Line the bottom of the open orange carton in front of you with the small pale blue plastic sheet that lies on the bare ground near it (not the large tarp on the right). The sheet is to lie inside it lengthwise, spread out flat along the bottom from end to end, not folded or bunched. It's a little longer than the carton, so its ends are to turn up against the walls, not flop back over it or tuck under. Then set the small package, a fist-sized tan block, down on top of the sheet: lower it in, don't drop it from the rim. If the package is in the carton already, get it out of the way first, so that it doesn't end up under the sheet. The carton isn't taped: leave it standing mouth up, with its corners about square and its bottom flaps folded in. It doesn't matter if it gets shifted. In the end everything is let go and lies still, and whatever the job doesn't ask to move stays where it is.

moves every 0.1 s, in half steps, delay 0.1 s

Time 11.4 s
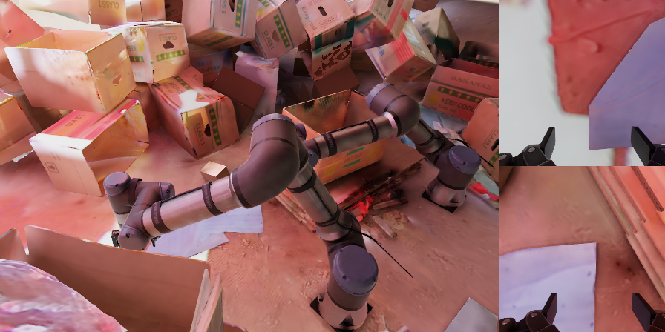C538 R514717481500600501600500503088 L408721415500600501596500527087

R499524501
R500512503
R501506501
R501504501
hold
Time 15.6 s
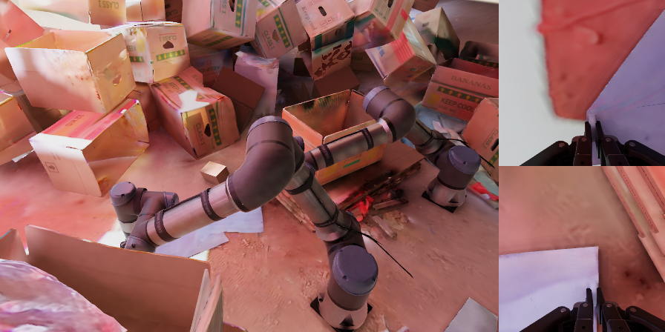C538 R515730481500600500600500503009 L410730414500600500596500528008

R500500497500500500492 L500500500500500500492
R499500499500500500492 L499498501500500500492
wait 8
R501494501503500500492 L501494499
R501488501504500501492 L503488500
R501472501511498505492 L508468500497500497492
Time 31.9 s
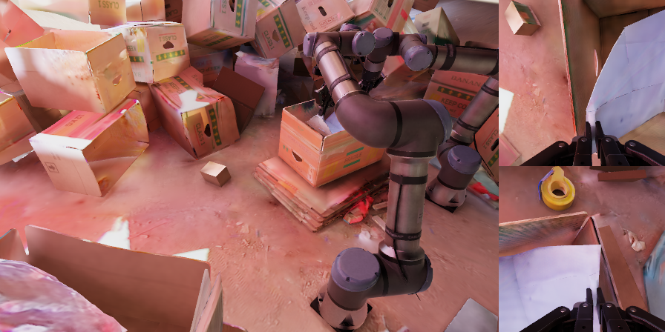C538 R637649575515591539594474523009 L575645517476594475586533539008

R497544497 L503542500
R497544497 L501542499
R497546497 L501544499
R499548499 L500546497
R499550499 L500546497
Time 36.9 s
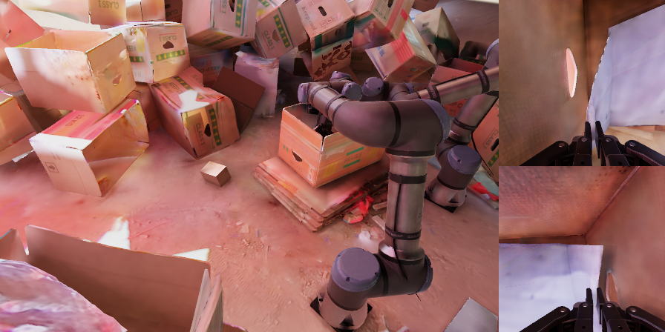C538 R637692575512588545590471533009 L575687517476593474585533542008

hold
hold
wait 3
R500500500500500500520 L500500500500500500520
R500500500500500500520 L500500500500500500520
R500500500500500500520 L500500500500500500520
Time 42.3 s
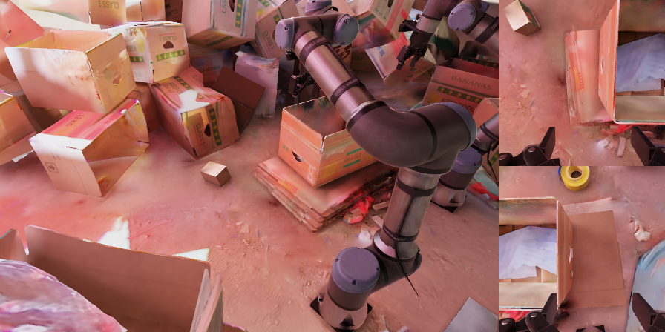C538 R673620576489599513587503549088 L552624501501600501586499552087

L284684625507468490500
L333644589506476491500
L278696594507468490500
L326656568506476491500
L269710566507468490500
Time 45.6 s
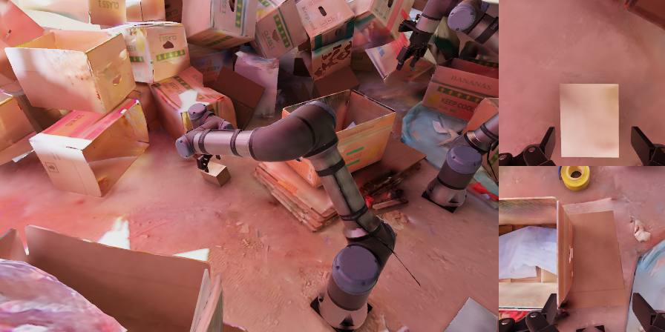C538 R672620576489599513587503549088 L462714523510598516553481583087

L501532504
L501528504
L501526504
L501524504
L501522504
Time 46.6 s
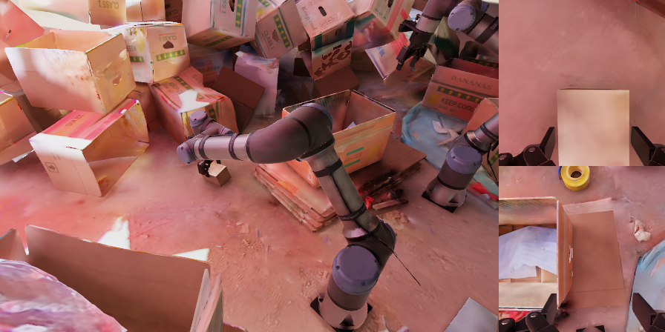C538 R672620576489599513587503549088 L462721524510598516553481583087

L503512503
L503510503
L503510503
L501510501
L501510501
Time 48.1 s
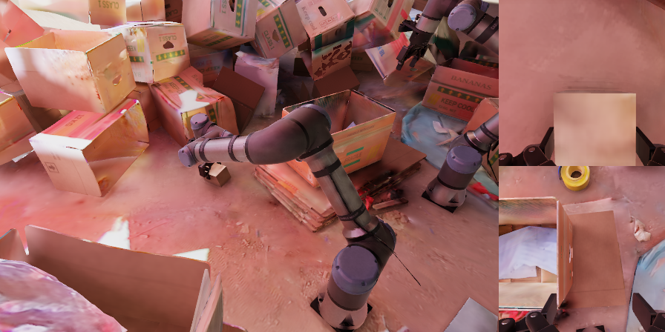C538 R672620576489599513587503549088 L463725524510598516553481583087

hold
L501500501500500500460
L500500500500500500460
L499500501500500500460
L499500501500500500460
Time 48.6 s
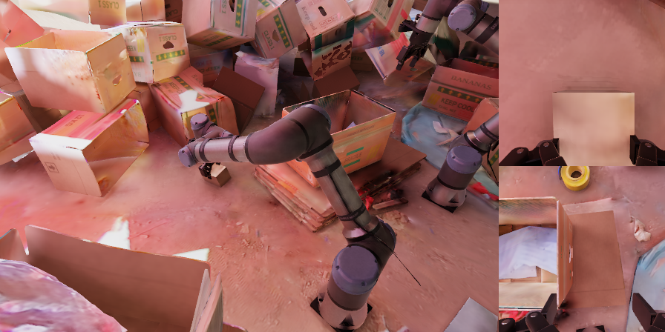C538 R672620576489599513587503549088 L463725524511598516554481582069

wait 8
L501492499
L501484499
L511460500
L521438501501502501490
L541408504504506501490
L560386507504510501490
L585372507506512500490
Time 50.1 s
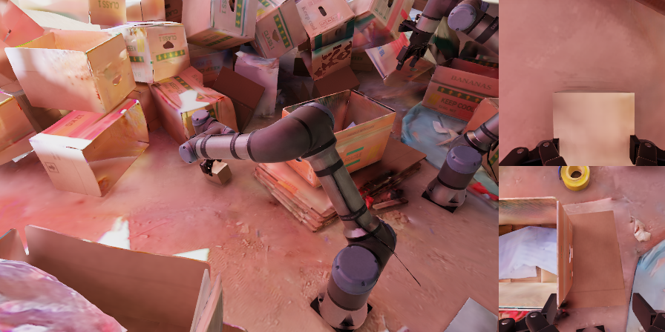C538 R672620576489599513587503549088 L465719525511598516555481582069

L601362508506516500490
L612356508506516500490
L589388506504512501490
L592386505504514501490
L596384507504514501490
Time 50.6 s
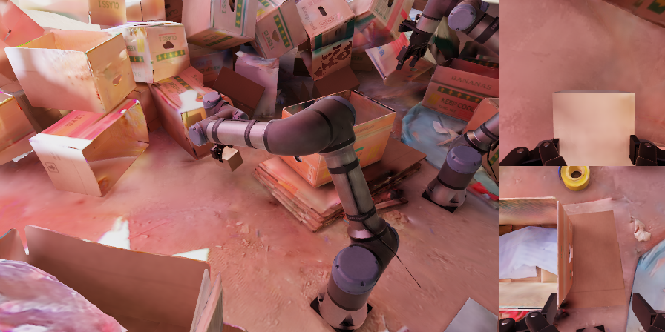C538 R672620576489599513587503549088 L479700526512598518560479577069

L606372508507516501490
L615362508507516501490
L592390505506512500490
L595388505504514501490
L596384507504514501490
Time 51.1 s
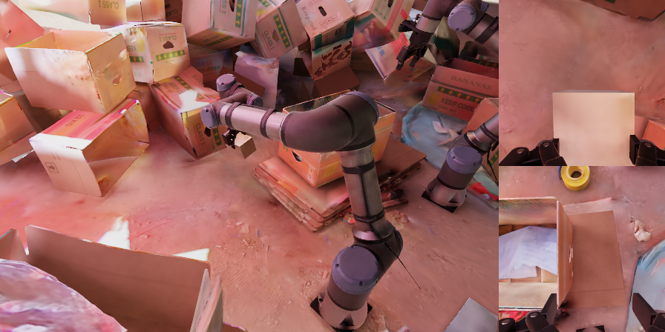C538 R672620576489599513587503549088 L494683528513597519566477572069

L606370508507516501490
L613360509507516501490
L589388506506512500490
L592386505506512500490
L596382507504514501490
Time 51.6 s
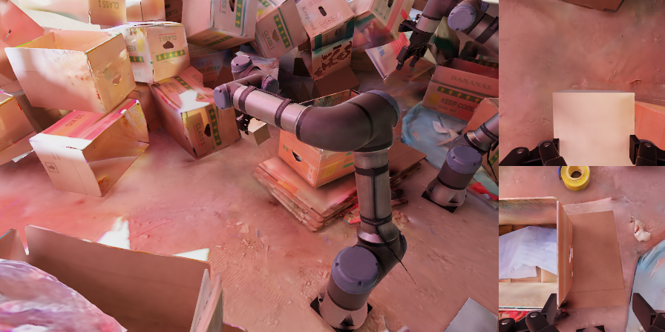C538 R672620576489599513587503549088 L509666529514597521571476566068

L606372508507516501490
L616360509507516501490
L591390507506514503490
L593386507506514503490
L599386507507514501490
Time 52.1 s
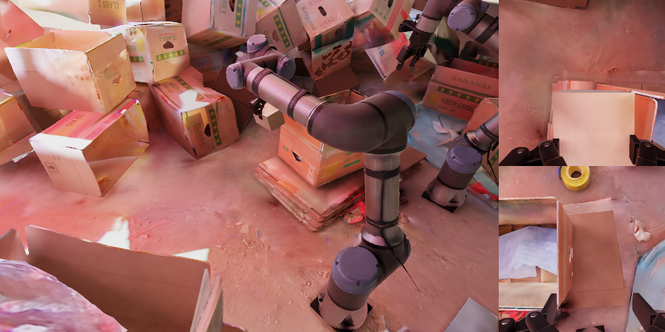C538 R672620576489599513587503549088 L524649530515596522576474559068

L613378507510514501490
L627374509510514501490
L602402507510510501490
L608404507510510501490
L615404508513510501490
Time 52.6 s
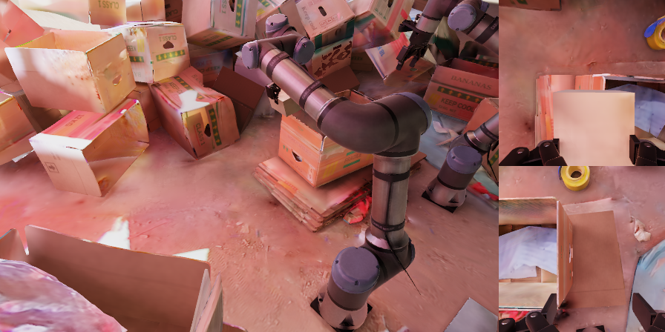C538 R672620576489599513587503549088 L540633532516595525580472553068

L630396509514512503490
L642388509517512503490
L612412508513510501490
L616410507513510501490
L619408506513510501490
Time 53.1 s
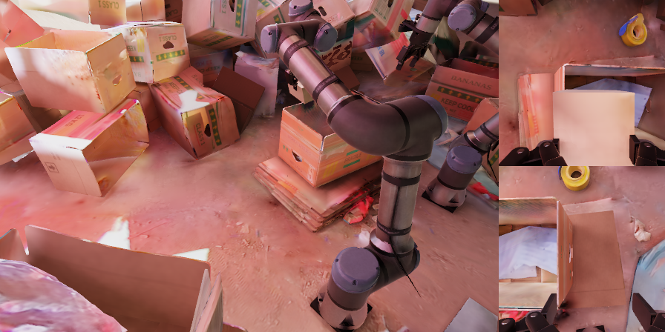C538 R672620576489599513587503549088 L558619534517594530583470546068

L632398508516510501490
L632398508516510501490
L629400508516510501490
L606416505513510501490
L585432504510508501490
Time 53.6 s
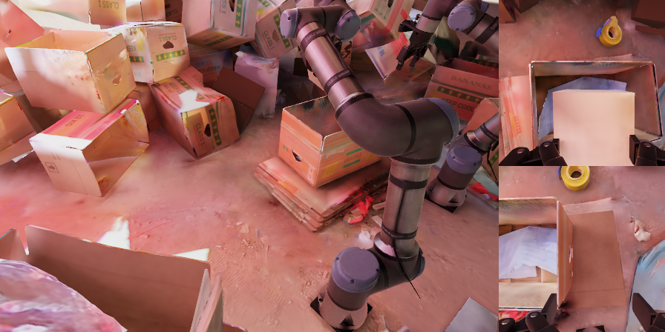C538 R672620576489599513587503549088 L576605535518592536586467539068

L555456503507506501490
L533474501
L517484500
L507492498
L503494500
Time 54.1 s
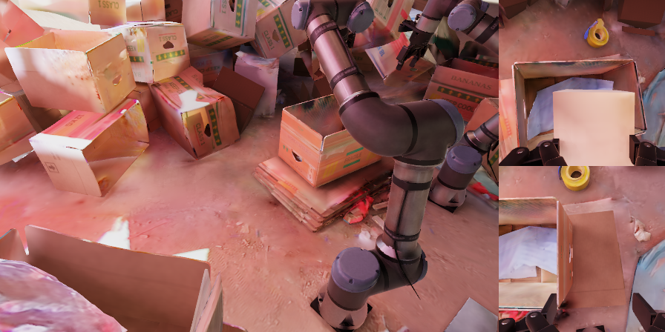C538 R672620576489599513587503549088 L585599536519590538587467536068

L500496500
L500496500
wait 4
L497522509497498500490
L492582531492498500490
L487674557483498500490
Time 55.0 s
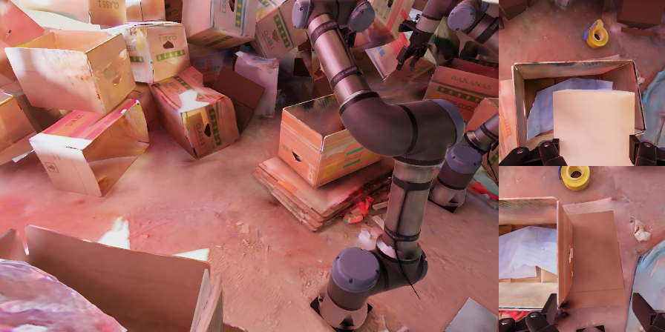C538 R672620576489599513587503549088 L585599536519590539587467536068

L484782577475500500490
L488750564477500500490
L491820555472500500490
L498746534480500500490
L503808517475500500490
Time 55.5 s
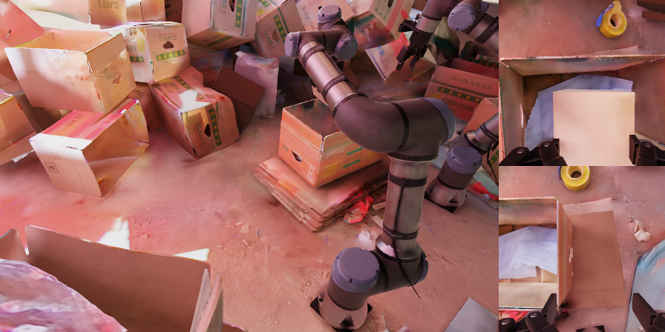C538 R672620576489599513587503549088 L583632546518594529587471539068

L503738506480500500490
L510792484475500500490
L508722480480500500490
L513758460476500502490
L517754445476500502490
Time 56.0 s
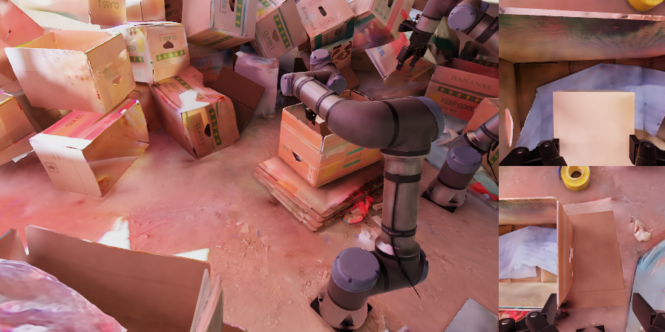C538 R672620576489599513587503549088 L584671547518597518587476542068

L515702453482500502490
L513664455484502502490
L509604467490502502490
L507564479494500500490
L504536487
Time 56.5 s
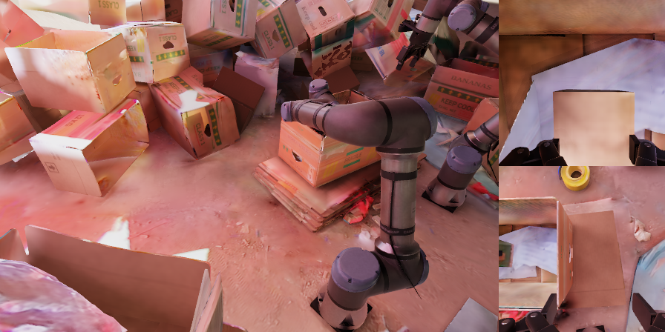C538 R672620576489599513587503549088 L586699541517598510588480544068

L503520491
L503512494
L501508496
L501506496
hold
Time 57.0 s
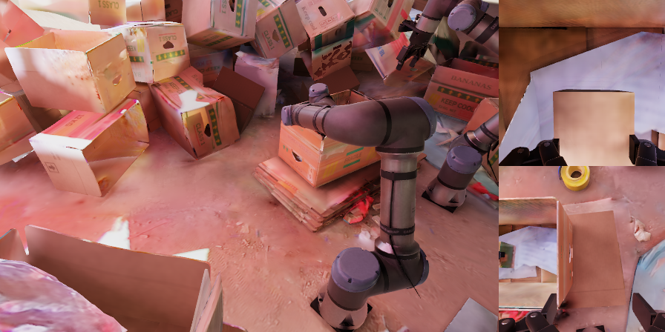C538 R672620576489599513587503549088 L586702539517598509587481545068

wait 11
L499502501
L499506501
L499510501
L499512501
L500514500
L500516500
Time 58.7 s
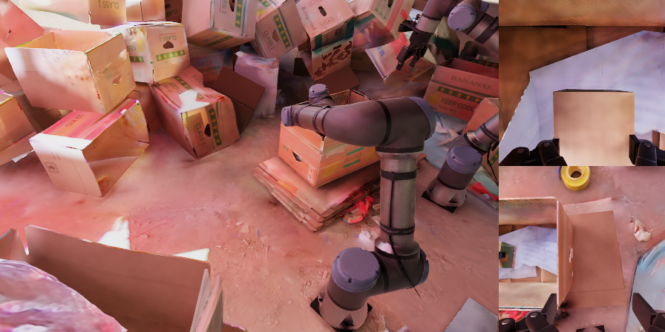C538 R672620576489599513587503549088 L586703539517598509587481544068

L500514497
L500514497
L500514497
L500514497
L500512500
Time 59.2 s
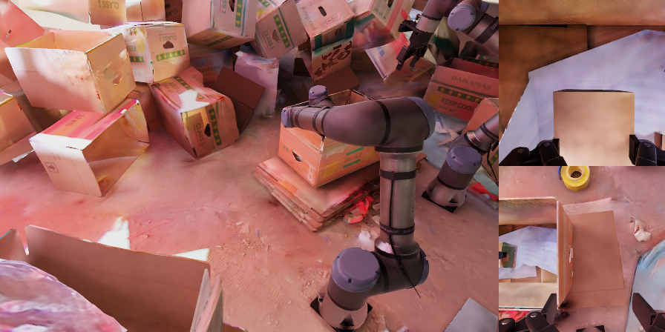C538 R672620576489599513587503549088 L586704539517598509587481544068

L500512500
L500512500
L500512497
L500514497
L500514497
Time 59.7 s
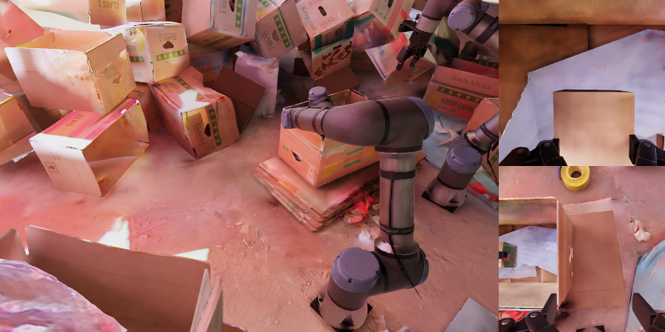C538 R672620576489599513587503549088 L586705539517598509587481544068

L500514497
L500510497500500500519
L501508499500500500519
L501506499499500501519
L500506500499500501519
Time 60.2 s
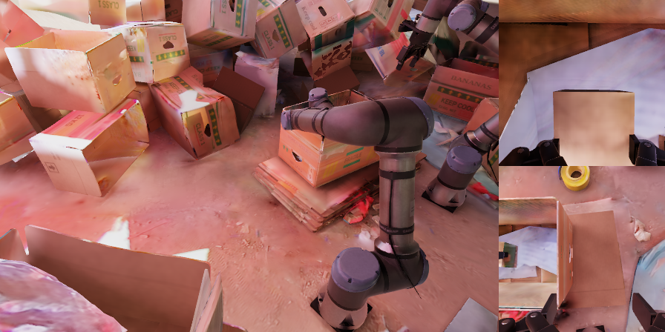C538 R672620576489599513587503549088 L586706539517598509587481544068

L499506499499500501519
L500504500500500500505
hold
hold
hold
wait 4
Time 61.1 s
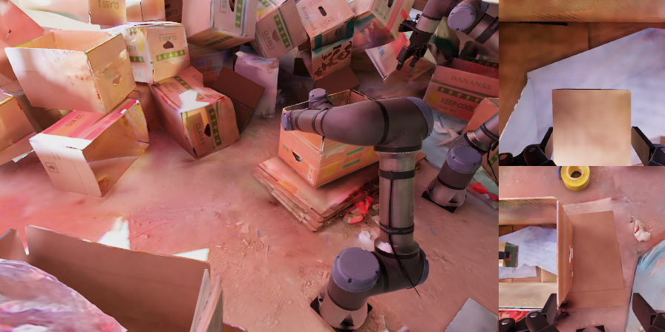C538 R672620576489599513587503549088 L586707539517598509587481544087

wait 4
L497482497
L496466496
L490434493
L484408493
L487376490499500504500
L491352489496500507500
L497332486495500511500
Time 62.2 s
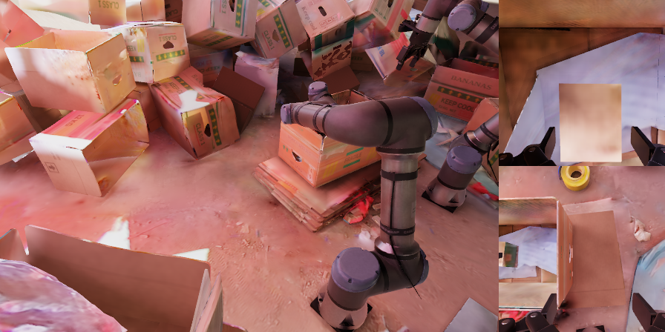C538 R672620576489599513587503549088 L584698538517598509588481545087

L501316484492500514500
L504354487493500513500
L505350486493500513500
L507344484493500516500
L508328483492500517500
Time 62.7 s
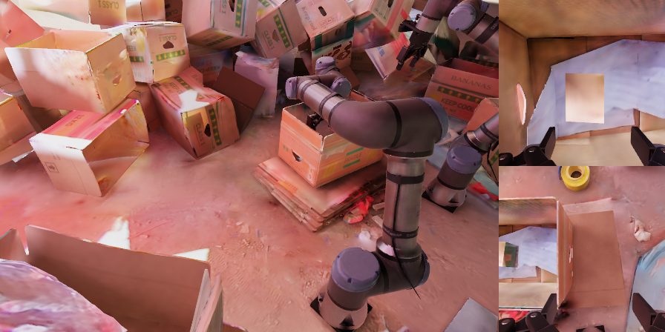C538 R672620576489599513587503549088 L584674536511599505588488545087

L510314481492500517500
L508354486495500514500
L507374487495500511500
L505396489495500511500
L504426493496500507500
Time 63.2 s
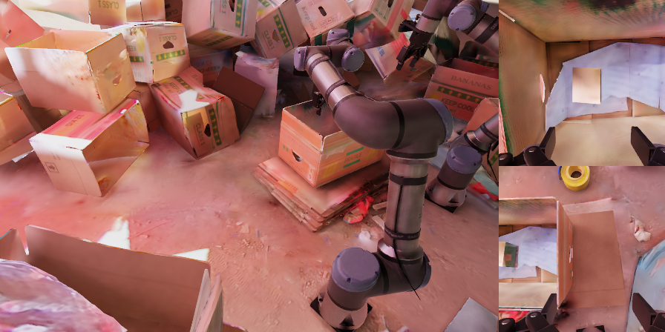C538 R672620576489599513587503549088 L585650534503600502589497545087

L504450496497500506500
L503472497
L503488500
L503494500
L501498501
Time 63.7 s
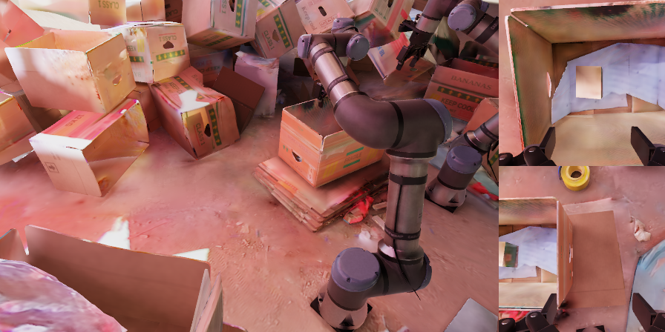C538 R672620576489599513587503549088 L585643533500600500589500545087

hold
hold
hold
hold
hold
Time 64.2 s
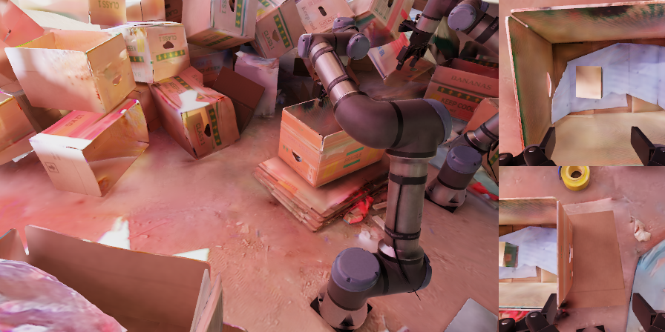C538 R672620576489599513587503549088 L586643534500600500589500545087

hold
hold
hold
hold
hold
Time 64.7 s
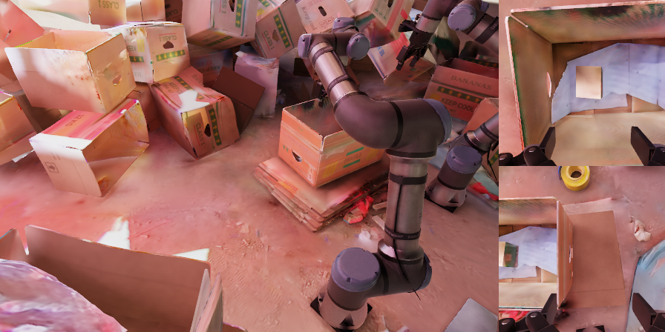C538 R672620576489599513587503549088 L586643534500600500589500545087

hold
hold
hold
hold
hold
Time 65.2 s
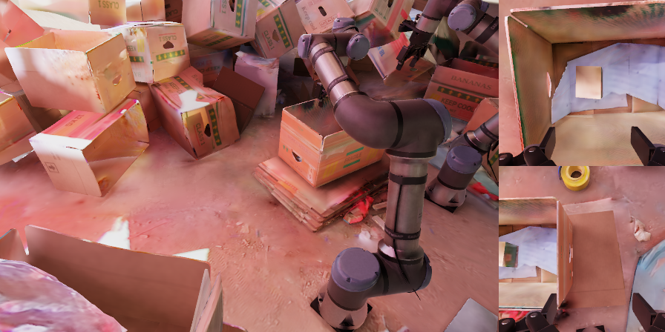C538 R672620576489599513587503549088 L586643534500600500589500545087

done
